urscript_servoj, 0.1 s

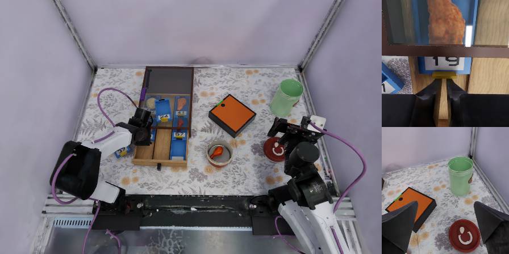R joints 17 18 32 -17 30 7, 226 -318 291, 98 -22 -3, -22 -97 -10, 87. L joints -20 84 40 -21 -8 -18, 275 225 38, 46 -1 -89, -1 -100 0, 8. Camera -174 -3 966, 49 3 -87, 1 -100 -2
servoj([0.3035, 0.3136, 0.5615, -0.2922, 0.5295, 0.1270]) # right
rq_move(0) # right
servoj([-0.3565, 1.4640, 0.7033, -0.3663, -0.1325, -0.3121]) # left
rq_move(232) # left

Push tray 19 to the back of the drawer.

servoj([-0.3446, 1.4663, 0.7291, -0.3418, -0.1439, -0.2935]) # left
rq_move(234) # left
